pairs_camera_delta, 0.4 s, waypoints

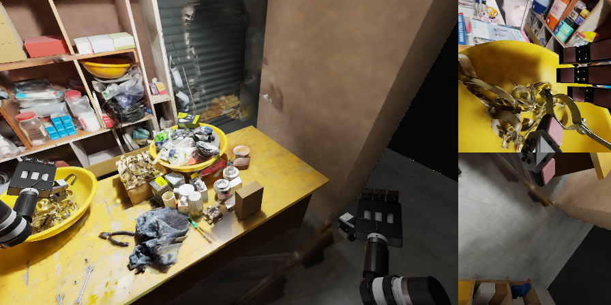R 460 263 744, -21 1 98, 97 -9 21, 117, tips -37 85 167, 68 210 227, 66 238 202, 64 257 170. L -723 159 860, 18 18 97, 92 31 -23, 43, tips -24 -98 157, -19 -154 167, -37 -160 132, -36 -179 105. Base. Camera 816, 0 -78 -62

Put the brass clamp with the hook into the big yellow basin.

R: rotation rx=+0.0 ry=+0.1 rz=+0.1 thumb thumb_x=-1 thumb_y=+0 thumb_z=-1 index index_x=+0 index_y=+0 index_z=+0 middle middle_x=+0 middle_y=+0 middle_z=+0 ring ring_x=-1 ring_y=+0 ring_z=+0 | L: position x=-14 y=+43 z=+33 rotation rx=-5.1 ry=+12.1 rz=-0.9 grip=-1 thumb thumb_x=+0 thumb_y=+0 thumb_z=+0 index index_x=+0 index_y=+0 index_z=+0 middle middle_x=+0 middle_y=+0 middle_z=+0 ring ring_x=+0 ring_y=+0 ring_z=+0 | base forward=+0 left=+0 turn_left=+0.0
